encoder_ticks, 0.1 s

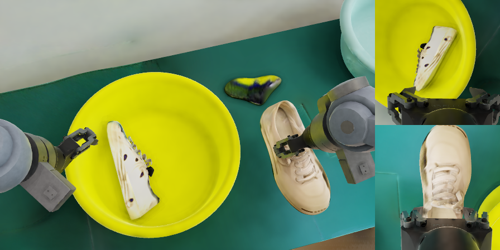R joints -99 -31 52 123 -47 36 -30, 404 -265 157, 26 7 -96, -31 95 -1, 75. L joints 129 22 -99 -131 2 16 68, 382 185 205, 30 -12 -95, -64 71 -29, 103. Camera 106 -12 943, 42 -3 -91, -8 -100 0
918,1693,2636,3442,1517,2457,1712,75,3520,2295,920,560,2076,2236,2821,103

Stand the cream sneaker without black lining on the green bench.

902,1680,2614,3437,1496,2424,1734,35,3521,2345,924,568,2092,2228,2833,103
